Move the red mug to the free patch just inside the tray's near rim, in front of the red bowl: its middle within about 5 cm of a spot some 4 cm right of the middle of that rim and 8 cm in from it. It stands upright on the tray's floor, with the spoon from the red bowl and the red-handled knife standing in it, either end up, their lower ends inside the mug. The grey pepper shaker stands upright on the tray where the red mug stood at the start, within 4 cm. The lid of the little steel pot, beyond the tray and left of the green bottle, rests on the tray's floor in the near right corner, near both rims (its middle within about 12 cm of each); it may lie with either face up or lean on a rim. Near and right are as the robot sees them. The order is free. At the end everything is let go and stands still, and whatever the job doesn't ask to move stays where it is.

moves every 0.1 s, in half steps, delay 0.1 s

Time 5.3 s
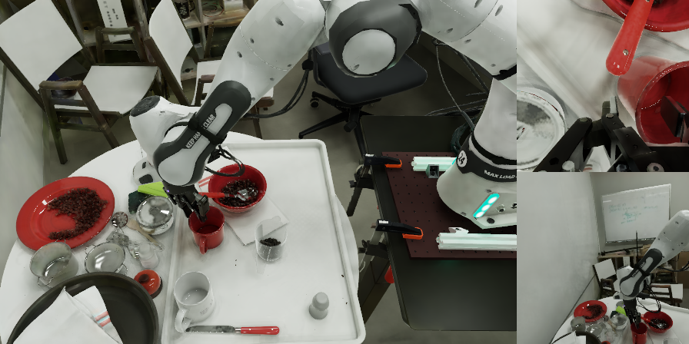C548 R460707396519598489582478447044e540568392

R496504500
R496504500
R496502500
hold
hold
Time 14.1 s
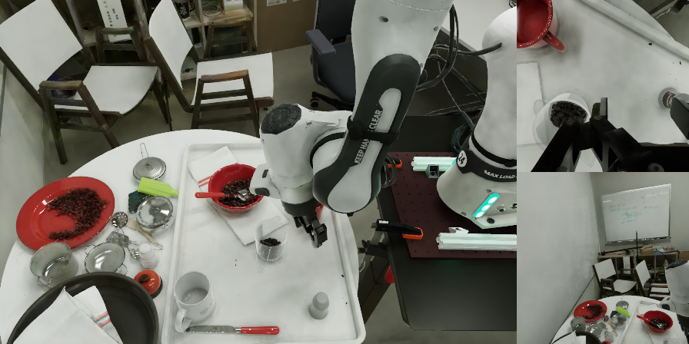C548 R530686367522598500545489411064e571522373

R498520387522546495500
R495528407518534497500
R493534422514526497500
R492534445510516499500
R492532460507512500500
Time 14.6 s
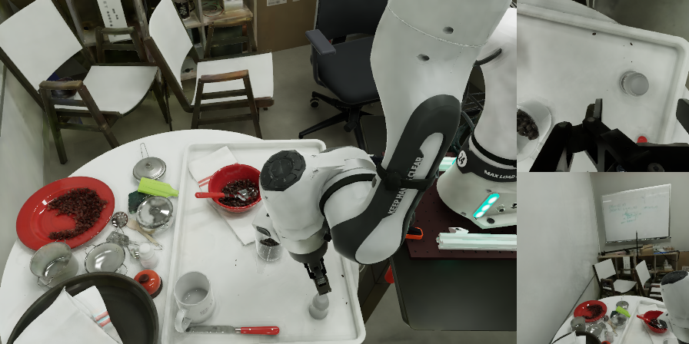C548 R532686345525597504524498403070e574524361

R494528480507508500500
R495522490504506500500
R495518497504504500500
R496516500
R496514500
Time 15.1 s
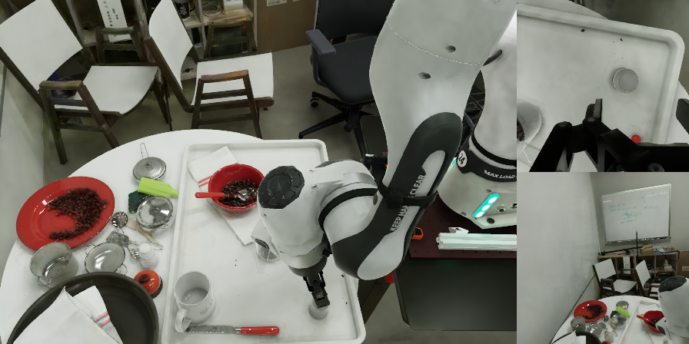C548 R532688342525597504522499403070e573526358

R497516501
R497514501
R497512501
R497508501
R496502502
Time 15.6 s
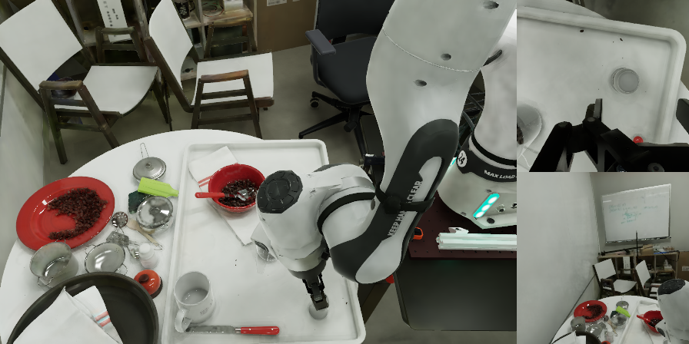C548 R532690341526596505520500402070e572527357

R496498502
R496496502
R498496503
R498498503
R500498504
R498498503
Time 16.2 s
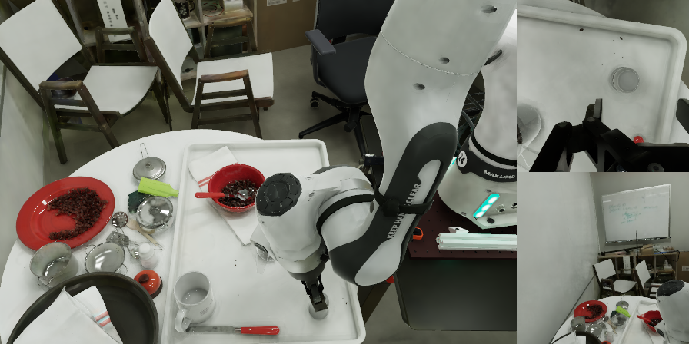C548 R532690341526596506520500402070e572528357

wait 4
R503498502
R503498502
R503498502
R503498502
R503498502
R508522503
R512546503
R519572503
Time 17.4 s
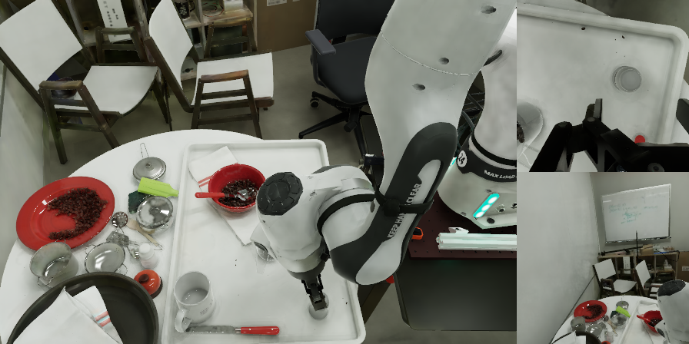C548 R531691342525597506521501402070e571528356

R523594501
R523602498
R519600496
R512586493495502497500
R504574490495502497500
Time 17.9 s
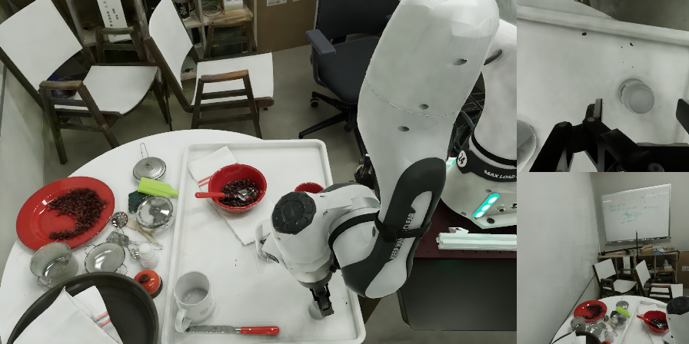C548 R536703344524597508521503402070e566536353

R499560490493502496500
R496548488493502496500
R494536487493502496500
R494526487494500498500
R494520487494500498500
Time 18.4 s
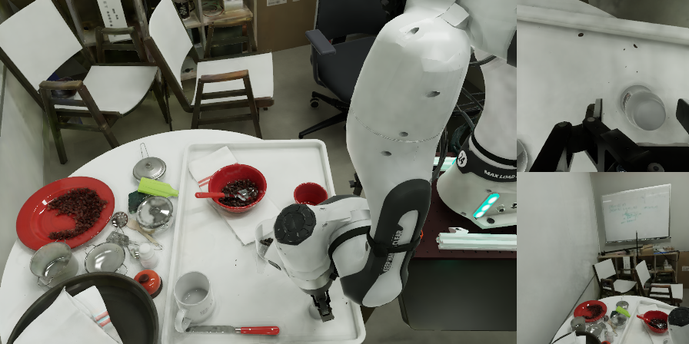C548 R538710345524597508520503402070e562542352

R497518486494500498500
R497518486493500496500
R499518487493500496500
R496516491495500497500
R496512495
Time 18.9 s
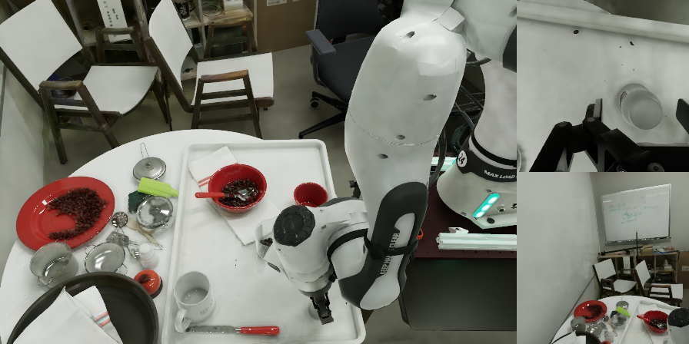C548 R537711343524597507520502402070e561543352

R497508498
R499502497
hold
R503496499
R504494500
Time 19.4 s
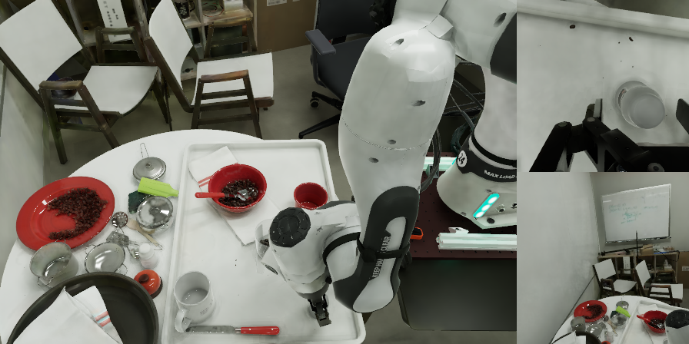C548 R537713343525597505520500402070e559545352

R503494502
R503494502
R503494502
R503494502
R503494502
R503494502
R503494502
R503494502
R502494501
R502494501
R502496501
R502496501
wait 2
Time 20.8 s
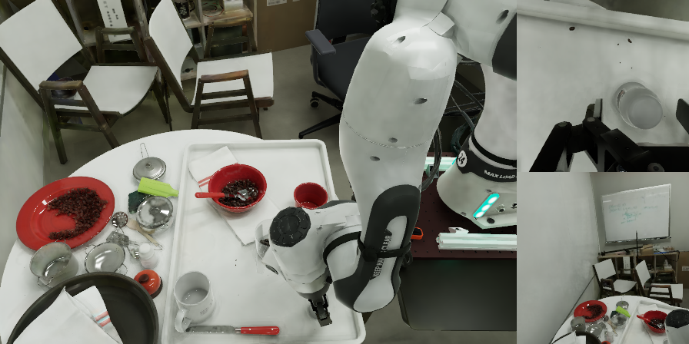C548 R537713343525597505520500402070e560544352

hold
hold
hold
R499502502500500500460
R499502502500500500460
R499502502500500500460
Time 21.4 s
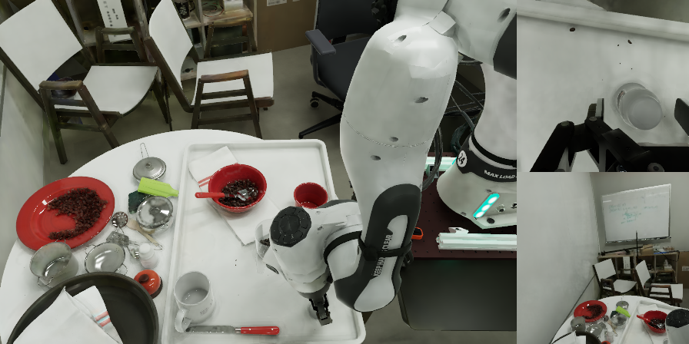C548 R537712343525597505520500402063e560544352

R499502502500500500460
R500502500500500500460
R500502500500500500461
R500502500500500500462
R500502500500500500462
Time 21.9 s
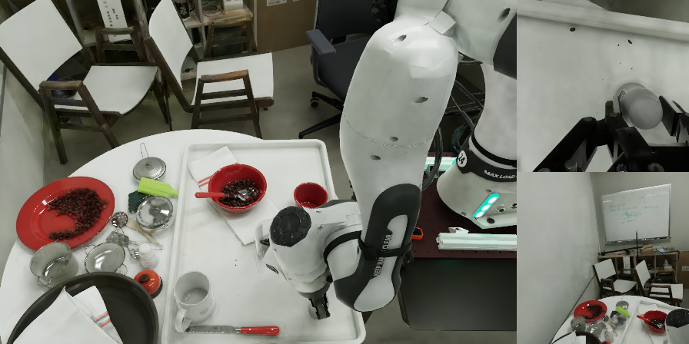C548 R537712343525597505520500402039e560543352

R500502500500500500462
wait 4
R500472500
R500444500
R500394500
R500350500
R480326513
R462318530
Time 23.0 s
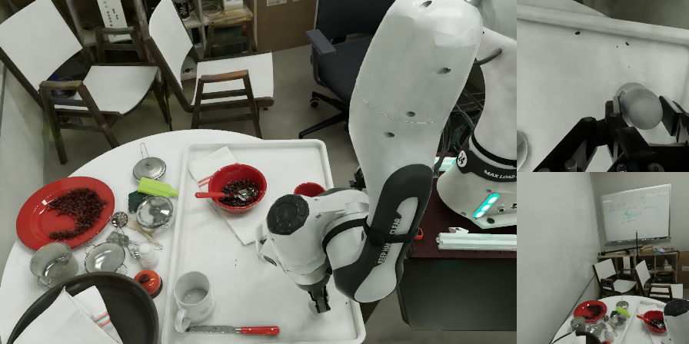C548 R536702343526596505520500402039e565536354

R425360561
R398408586
R375456603
R357488608
R346504608
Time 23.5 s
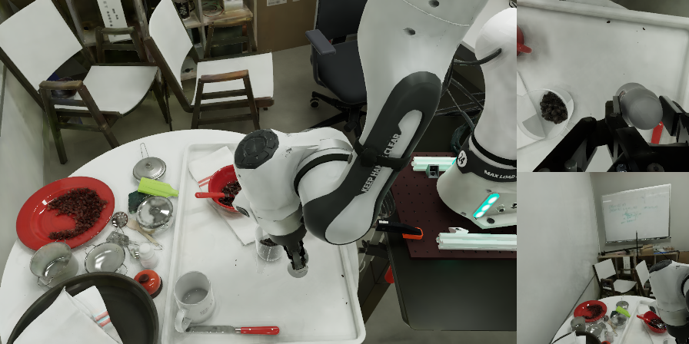C548 R521680354525597504518499402039e573523365

R339514604503494499490
R334522601503494499490
R332524600504494498490
R333530598504494498490
R333536598504494498490
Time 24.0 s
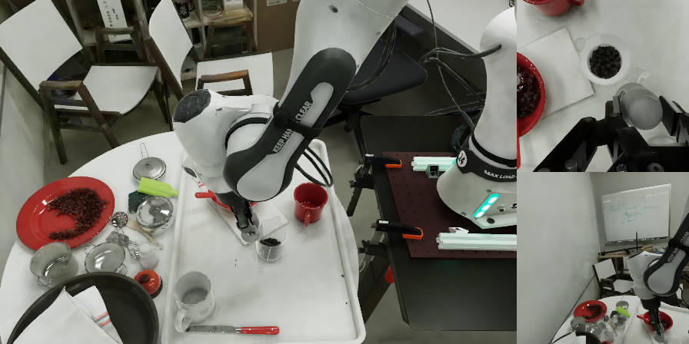C548 R495678374524597503517499402039e562530371

R351566588504494498490
R368596577504492498490
R406630551504492498490
R435652527502492497490
R460650508501494498490
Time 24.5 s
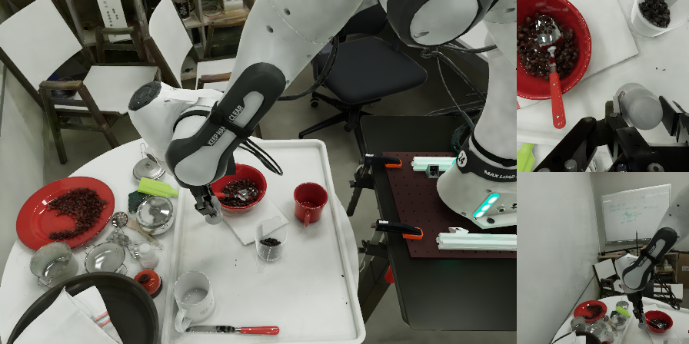C548 R474687389525597505518500402039e549547376

R468638498
R469610497
R469588497
R469566497497498505490
R472554496497500505490
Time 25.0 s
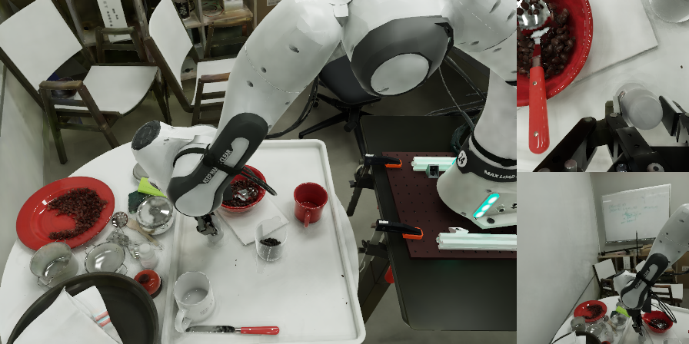C548 R473707390528596507520501402039e542563376

R473540497497500505490
R476532497497500505490
R479524496497500505490
R482522495
R484520495
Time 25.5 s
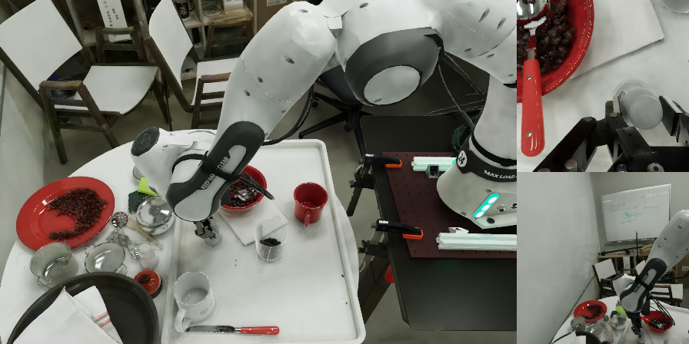C548 R472710390527596507520501402038e541567377

R484520495
R485520498
R488516500
R493510500
R497504501
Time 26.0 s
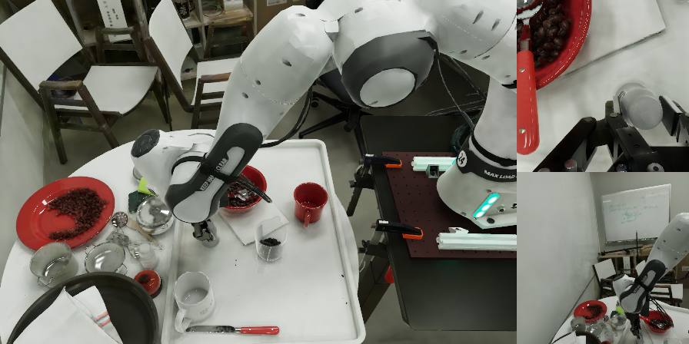C548 R470712389526596505520500402039e541569378

hold
R503504499
R503504499
R503502499502498501521
R503502499502498501521
R503502499502498501521
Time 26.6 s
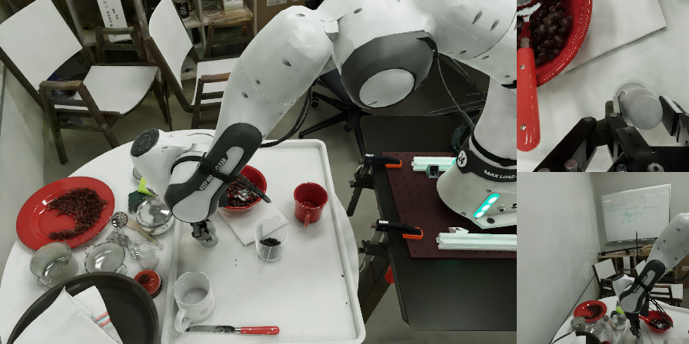C548 R469712389525597505520500402042e541569378

R504500500501498498514
R503494502501500498505
R501488503
R499488502
R501488503
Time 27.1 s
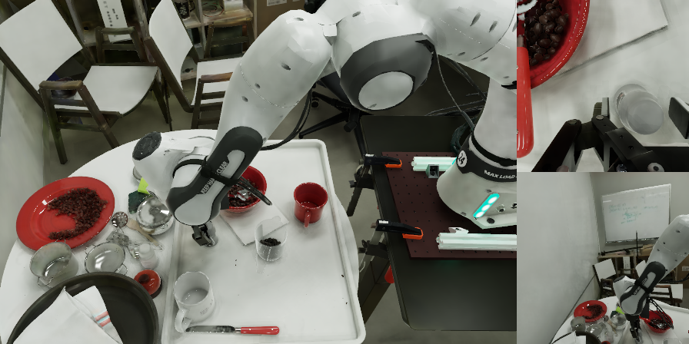C548 R470714389525597505520500402058e540570378

R502490504
R503490502
R505490503
R506492502
R500464500
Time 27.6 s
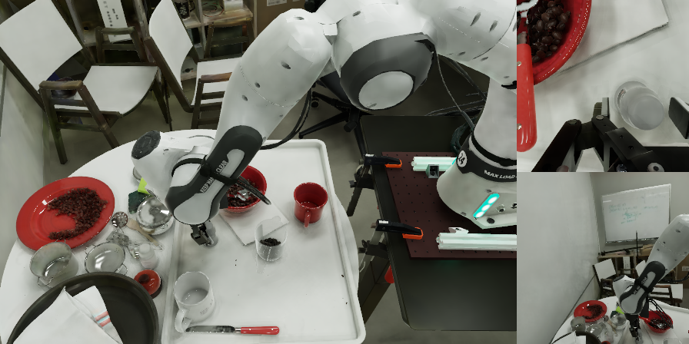C548 R469713389525597505520500402058e541569378

R492438497
R473396502
R455366507
R420374525500508507493
R389396543498514515493
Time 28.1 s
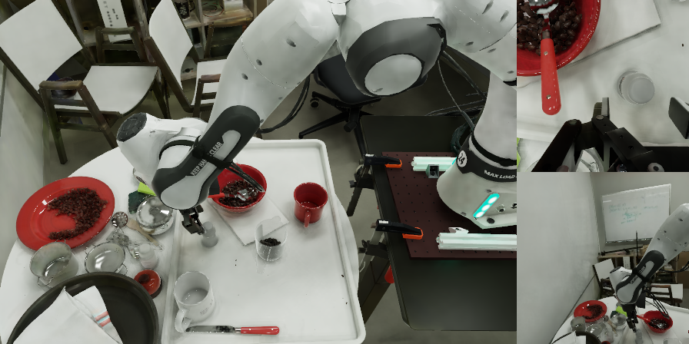C548 R464699390525597506521501402058e542564379

R370444555498522522485
R363488562496530526490
R370520555496530526485
R375540544494530525493
R389546529493526522490
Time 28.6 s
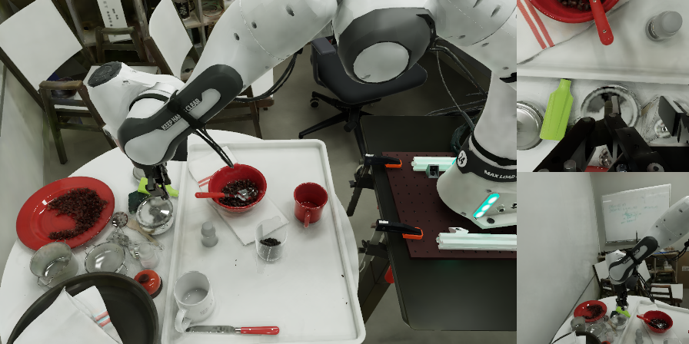C548 R443685402512599504509503400037e541565385

R398544518494522520500
R418538509494518517494
R435532501494514513500
R456526495492510509500
R470522491494508506500
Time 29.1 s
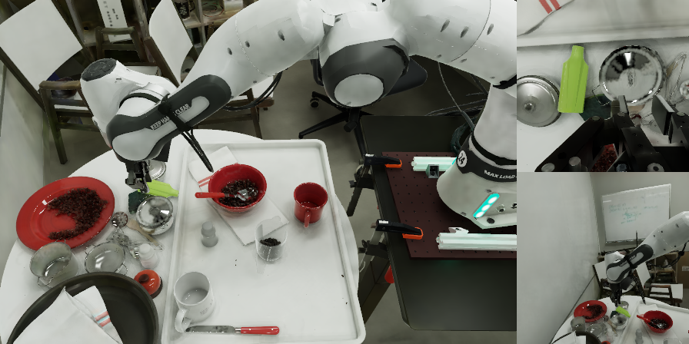C548 R429688407502600503499503400027e539578389

R479520489492506505500
R487520487493506503500
R489520488492506502500
R493520488493506500500
R493518493494506501500
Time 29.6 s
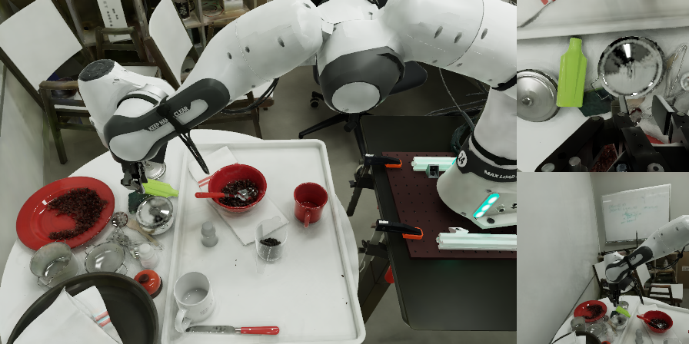C548 R427689407501600502498502400027e538581390

R493512496
R495506497
R497500498
R499496497
R501496498
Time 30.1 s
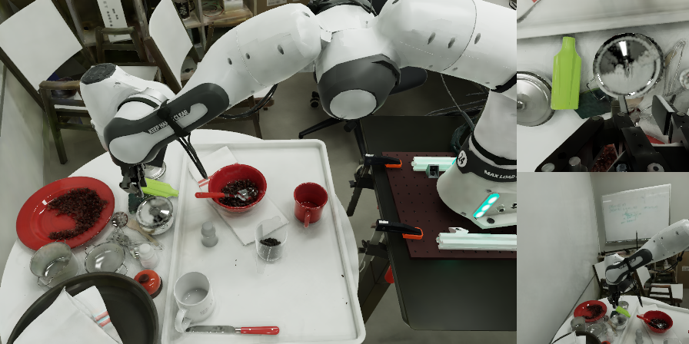C548 R426691406500600500496500400027e538585391

R503496499
R504498500
R504498500
R504498500
R504498500
R504498500
R504498500
R504498500
R504498500
R504498500
R504498500
R503498499
R502496501
R502496501
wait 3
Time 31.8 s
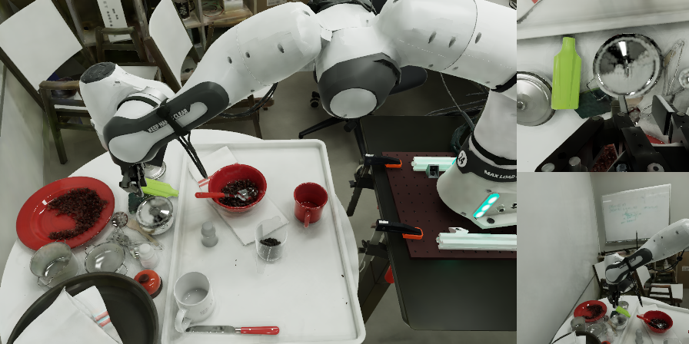C548 R426690406500600500495500400027e538585391

hold
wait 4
R502524501500492500500
R506546502500484500500
R511568502502480501500
R510582504501480503500
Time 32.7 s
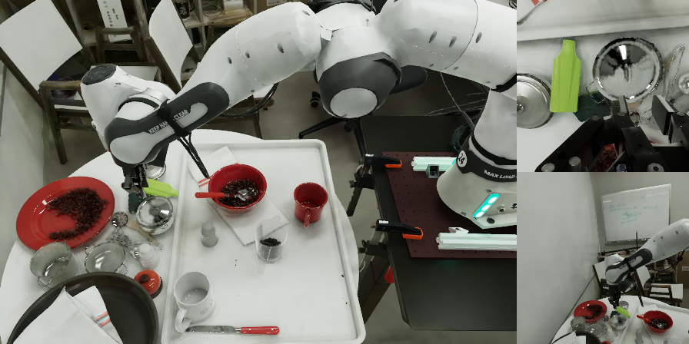C548 R428692406502600500498500400027e538585391

R505586503501482506500
R500582504501486506500
R495570504501490506500
R490558505500492507500
R485544505500494507500
